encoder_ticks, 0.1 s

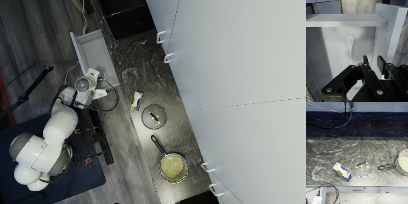R joints -5 25 42 -138 -18 163 -38, 381 368 1, -1 23 -97, -100 4 2, 26. Camera 662 19 1404, 2 6 -100, 93 -36 0
1990,2334,2527,477,1843,3903,1614,26

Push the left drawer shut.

1989,2191,2585,344,1873,3868,1661,25
